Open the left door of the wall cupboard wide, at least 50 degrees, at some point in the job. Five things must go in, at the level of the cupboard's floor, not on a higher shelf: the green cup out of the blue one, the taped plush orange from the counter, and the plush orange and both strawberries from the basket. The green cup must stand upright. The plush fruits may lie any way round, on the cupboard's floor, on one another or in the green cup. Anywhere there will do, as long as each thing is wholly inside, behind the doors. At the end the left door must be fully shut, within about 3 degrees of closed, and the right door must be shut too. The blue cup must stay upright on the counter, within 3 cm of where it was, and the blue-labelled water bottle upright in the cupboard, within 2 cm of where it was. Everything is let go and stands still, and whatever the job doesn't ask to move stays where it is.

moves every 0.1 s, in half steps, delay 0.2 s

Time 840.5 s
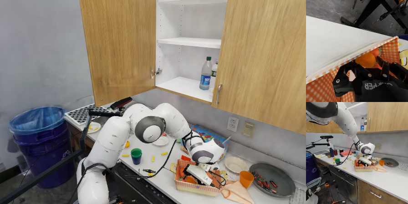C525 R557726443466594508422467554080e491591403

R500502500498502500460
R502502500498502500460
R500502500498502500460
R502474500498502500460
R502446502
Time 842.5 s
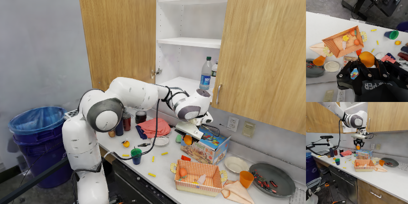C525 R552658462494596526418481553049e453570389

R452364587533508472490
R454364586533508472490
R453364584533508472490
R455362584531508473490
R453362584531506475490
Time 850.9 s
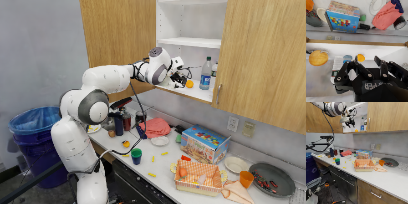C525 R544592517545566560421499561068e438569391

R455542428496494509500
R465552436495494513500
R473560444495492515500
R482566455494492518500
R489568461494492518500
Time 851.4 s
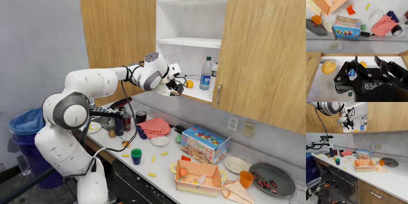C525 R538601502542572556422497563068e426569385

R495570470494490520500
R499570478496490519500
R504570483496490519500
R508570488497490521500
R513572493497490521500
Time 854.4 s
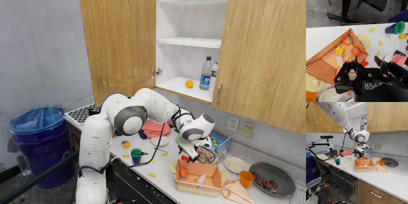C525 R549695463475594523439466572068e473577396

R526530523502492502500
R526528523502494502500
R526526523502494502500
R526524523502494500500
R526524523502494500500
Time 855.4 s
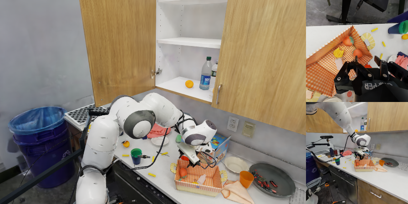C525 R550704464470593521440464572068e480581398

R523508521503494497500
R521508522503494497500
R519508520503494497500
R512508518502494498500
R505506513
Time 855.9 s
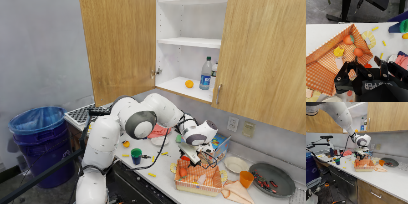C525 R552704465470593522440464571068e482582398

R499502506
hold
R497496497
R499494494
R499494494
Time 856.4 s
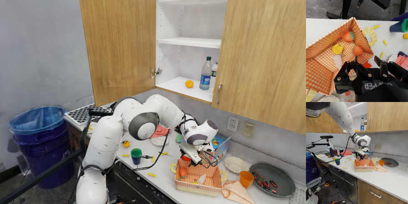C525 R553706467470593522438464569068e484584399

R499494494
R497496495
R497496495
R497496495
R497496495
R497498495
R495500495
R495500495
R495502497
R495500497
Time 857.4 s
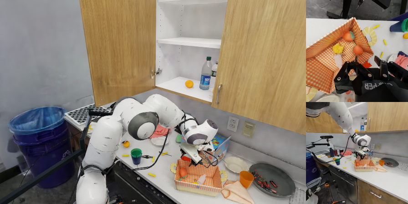C525 R553705467471593522438464569068e483584399

hold
hold
hold
hold
hold
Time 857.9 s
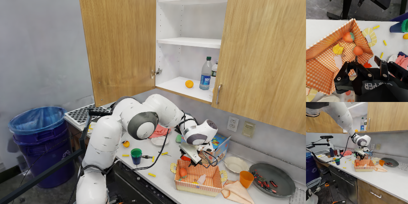C525 R553705466471593521438464570068e483583399

hold
R498520500503510503508
R496538499505518505508
R494562501507528505507
R493580508510534506500
R494588511508528507500
R497584515506520507500
R502572520505516505500
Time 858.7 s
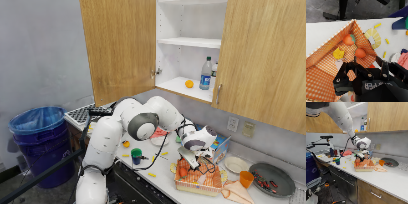C525 R551712464472593526445463575076e484584399

R505550523505512503500
R508540525507510503500
R506534525507508503500
R506532525507508503500
R506532525507506503500
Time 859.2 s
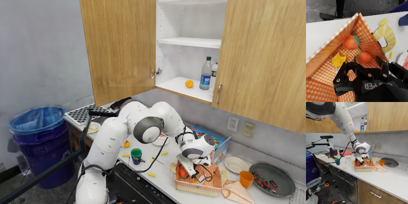C525 R551723463472592527449462577076e489587400

R505532523507506503500
R505530523507506503500
R506526525507504503500
R506524525507504503500
R506524525507504503500
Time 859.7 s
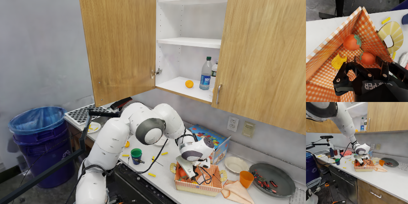C525 R551727463472592527450462578076e490589400

R506520525507504503500
R506518525507504503500
R508516525506504501500
R508514525506504501500
R507512523506502501500
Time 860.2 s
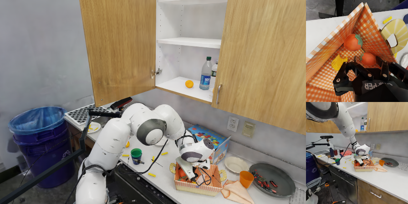C525 R550728463472592527451462578076e491590400

R506508517
R506504509
R505500503
R504498501
R502496500
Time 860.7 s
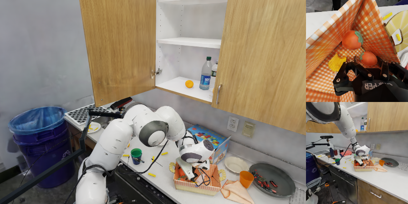C525 R551731466472591530452460578076e493592401

R500496500
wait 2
R498498498
R498498498
R498498498
R498498498
R498498498
R498498498
R498498498
R498498498
R498498498
R498498498
R498498498
R498498498
R498498498498500500460
R498496498498500500460
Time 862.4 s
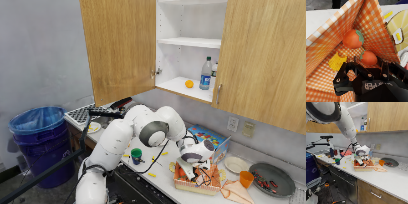C525 R552730466473591530452459578076e493592401

R497496497498500500460
R497498497498500500460
R497498497498500502460
R497500497498500502460
R499474496498500500460
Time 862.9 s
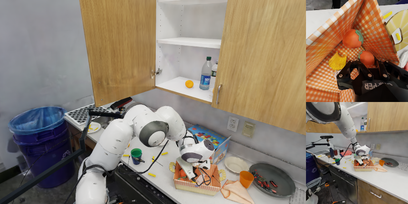C525 R552730467473591531452459578050e493592401

R501448496
R505406495
R506372490
R507352486
R508344482498502498490
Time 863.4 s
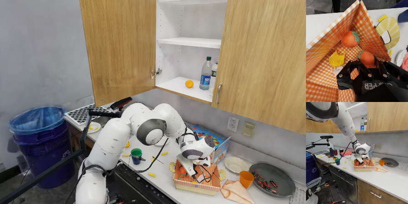C525 R551722467471591531451459577050e489589400

R501348494500500492490
R493356506503498487490
R477366528506494480490
R462372543509494475490
R452376554512492473490
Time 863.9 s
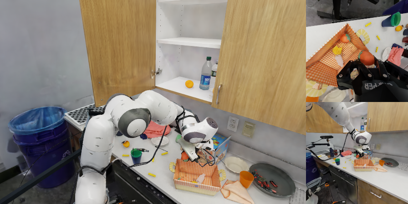C525 R552693468475591532448459575050e474578395

R449376556516492470490
R453376557517492467490
R455378557517490466490
R458378559518490463490
R458376560518488463490
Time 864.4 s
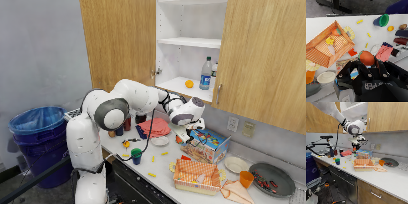C525 R543668479488592538437463568050e455571392

R459376562519488465490
R459374562519488465490
R460372562519488465490
R461372564519488465490
R461370564519486467490
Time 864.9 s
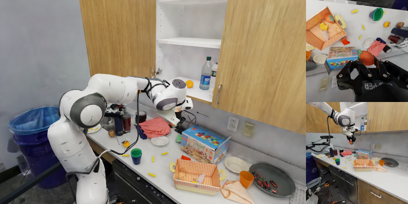C525 R534643491504588547425472559050e437569389

R462368568521486467490
R465364571521486467490
R467360575521486467490
R473360582522486469490
R479360589522486469490
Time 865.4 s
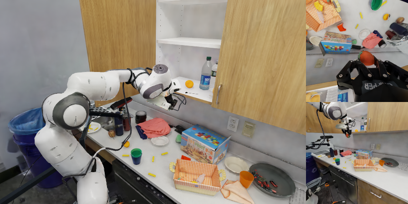C525 R524620502518581556415483551050e425569385

R496374593518486471490
R509388596517488474490e552492521
R529412596512490479490
R545432601511492483490
R560452605510494490490
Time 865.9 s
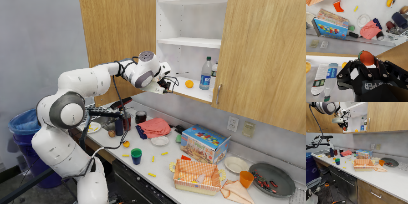C525 R518598516528570566410496543050e423570385

R569462608509496494490
R579472605508498498490
R586478602508500500490
R591482599509500502490
R593486596509500502490
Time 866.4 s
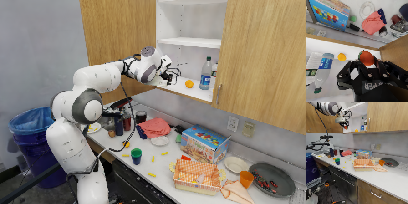C525 R523592530530567568408502539050e436569392

R593486594509500502490
R593488594509502502490
R591490595509502504490
R584494594509500504490
R566496576508500507490
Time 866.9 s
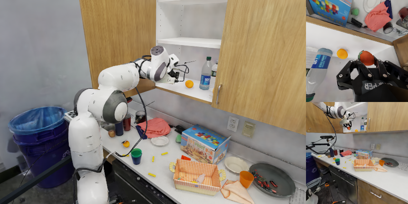C525 R536592543531566568408504539050e454572400

R559506565505502505490
R555512553505502505490
R551516546
R546516539
R542516532
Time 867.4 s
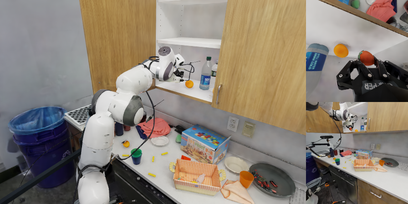C525 R544594554529565570407501538050e467578408

R537516527
R534516523
R534516523
R534516523
R534518523504506499490
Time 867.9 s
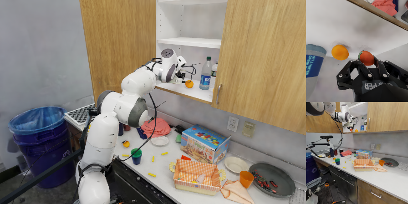C525 R546597557528565570407501537050e471581411

R534516523504506499490
R531510522504506499490
R529504520504504501490
R529500518506504501490
R528500516504504501490
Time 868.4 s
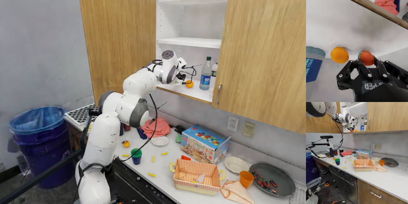C525 R547600558529566569407501537050e472582412

R526502517504504499490
R524502515
R515502513
R508500508
R503498503
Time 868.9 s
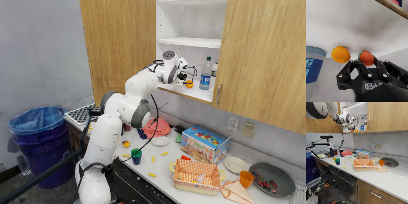C525 R550600559530565570408501539050e473583413

R500496498
R497496497
R497498495
R497500495
R499500494
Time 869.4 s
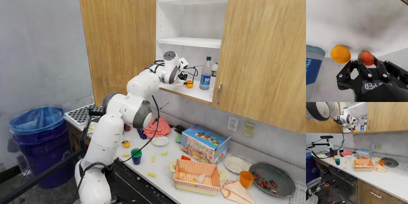C525 R551600561530564571408500539050e475584415

R499502494
R499500494
R499500494
R499502494
R499502494
R497502495
R497502495
R497504495
R497504497
R499504496
R500504498
hold
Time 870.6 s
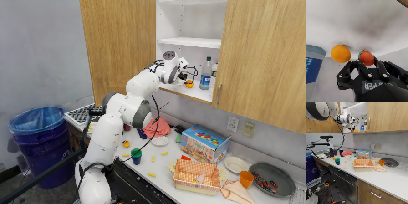C525 R551600560530564570408501539050e474584414

hold
hold
hold
hold
R500498500500500502519
R500496500500500502518
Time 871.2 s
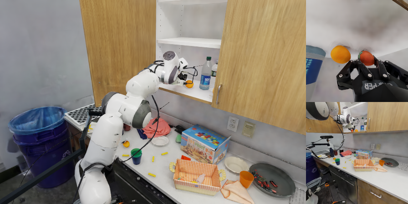C525 R551600560530565570408501539050e474584414

R486480485500500502519
R475464469500500500513
R457456452
R441456439
R429474430
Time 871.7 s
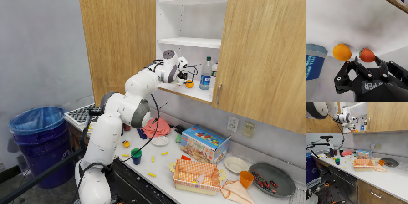C525 R550597558531564570408501540068e472582413

R426494424
R427516422
R432528423
R435534426
R436536426
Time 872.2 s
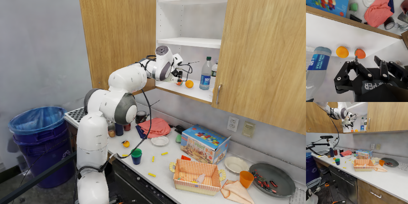C525 R539592547530565570408499540068e459574403

R437532428
R438528426
R442526425501496496500
R446526424501496496500
R449528425499492496500
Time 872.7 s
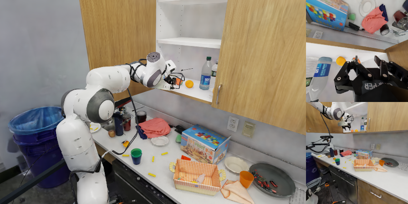C525 R527600534529566569408498540068e441569394

R449530427499490496500
R452534431496486499500
R454538430494484501500
R461540433492480502500
R467542436491478504500
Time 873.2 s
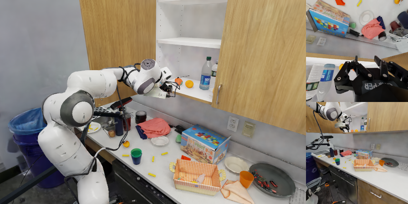C525 R520608519528569567408500539068e427569386

R474544440489474505500
R479546443489472505500
R487546450487470505500
R494546452487468507500
R499546457485468507500
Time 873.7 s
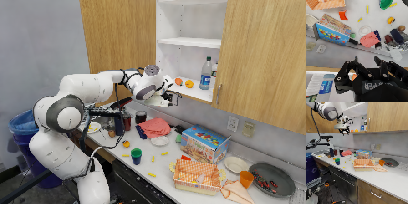C525 R518620503519576562405500530068e422570380

R505548460485466507500
R510550463483466506500
R518554463483466506500
R525558466481466506500
R529558465481466506500
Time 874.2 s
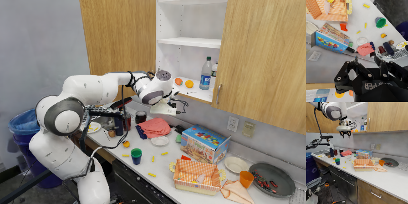C525 R519631490505584554401496516068e424570379

R531558466479464507500
R536554467481464506500
R538550469481464506500
R540550469481464506500
R540550467481464508500
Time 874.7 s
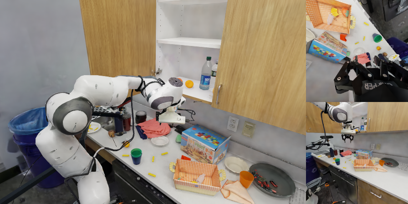C525 R522644478492591541400491501068e431569381

R540552469481464508500
R542552466481464508500
R544554468481464508500
R544554468481464508500
R544554466482464510500
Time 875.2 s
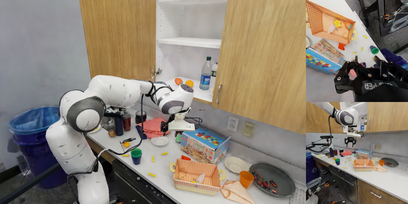C525 R527656466482595525402484487068e441568385

R544554466482464510500
R544556466482464510500
R544558466482464510500
R544558466482464510500
R546560469482464510500
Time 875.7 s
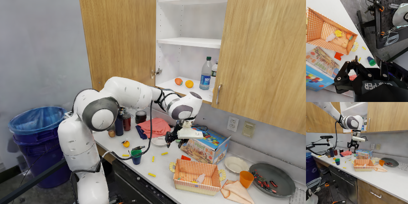C525 R531668454473596506406476475068e451569389

R547562471480464511500
R547568479482464510500
R548574487482466512500
R547582500484466512500
R548584512486468511500
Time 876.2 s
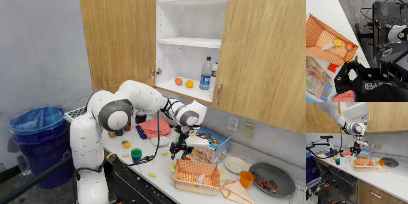C525 R536681443469594487413467465068e462573394

R538562522492474508500
R534556535493476508500
R531550540495478505500
R530546543497480505500
R528538541497482505500
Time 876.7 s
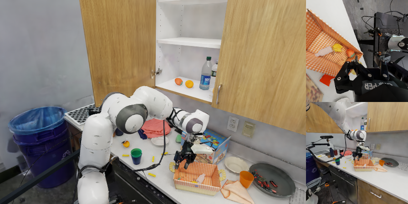C525 R541694440467591474418459460068e474578399

R525536539499484504500
R525532539498484502500
R523528538498486502500
R521526538500486502500
R519526539500488502500
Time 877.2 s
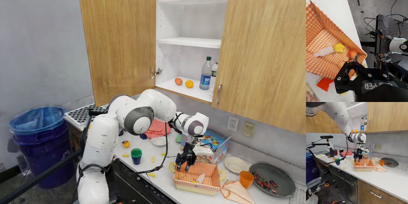C525 R544700441467589469421456457068e479582402

R518526537500488502500
R518528537500488502500
R518524535500488502500
R516520535500490502500
R514514534502490502500
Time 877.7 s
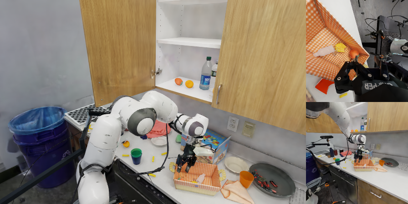C525 R545703442467589467422455456068e481584404

R514512534502490502500
R513510532502490502500
R513510532502490502500
R510510526502492502500
R506508517500494502500
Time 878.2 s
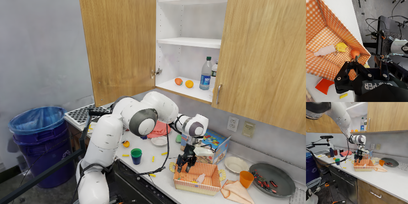C525 R545704444468589467423455455068e482585405

R504504507
hold
R499496496
R499494496
R499496494
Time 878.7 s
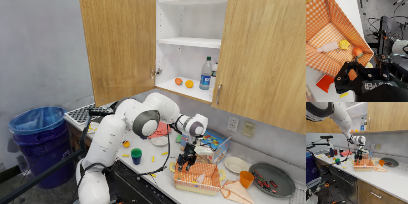C525 R547705447468589466424455453068e484587407

R497496497
R497496497
R497496497
R497496497
R497496497
R499496496
R497498497
R497498497
R497500497
R497500497
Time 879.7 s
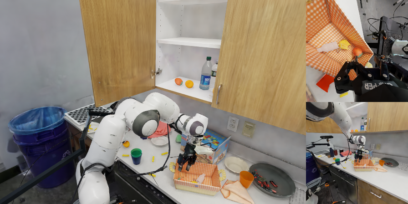C525 R547705447468589466424455453068e484587407

R497502497
R497502497
hold
hold
hold
hold
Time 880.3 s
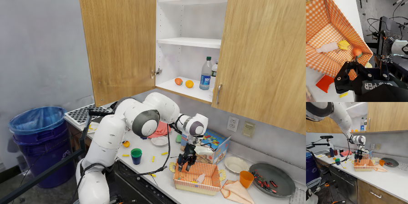C525 R546705447468588466424454453068e484587407

hold
R498522498
R494544493502500502500
R492568490
R492584490502502502500
R497568495
R502568498
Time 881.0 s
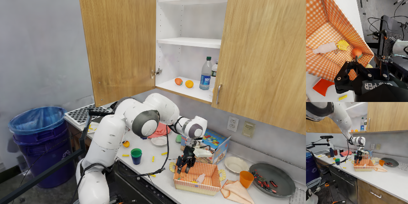C525 R545709445468589467424455453068e485587406

R507562503502502502500
R509560504
R509548504
R509544504
R509540504
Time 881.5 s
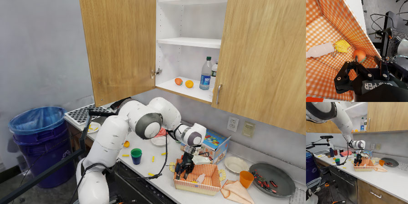C525 R544719444467589468425455452068e487589407

R509538504500502500500
R509538504
R509538502
R509538502500504500500
R509532502
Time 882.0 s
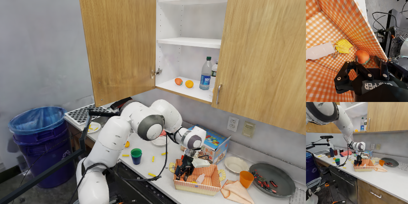C525 R544724444467589469425455452068e489591408

R509528504
R507526505
R507524505
R507522505
R507520505
